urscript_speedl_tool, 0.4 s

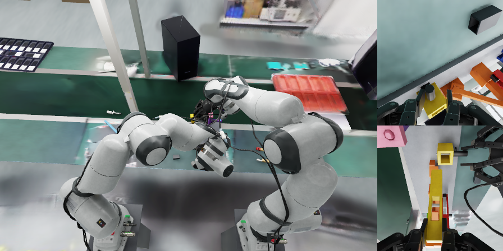R 48 949 647, -61 79 -3, 4 0 -100, 24. L 60 1133 574, -43 57 69, -82 -57 -4, 36. Camera 1185, 2 85 53, 100 -2 0

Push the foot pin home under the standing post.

speedl(in_tool([0.000, 0.001, 0.000, 0.00, 0.00, 0.00]), a=5) # right
rq_move(254) # right
speedl(in_tool([0.001, 0.001, 0.000, 0.00, 0.00, 0.00]), a=5) # left
rq_move(162) # left
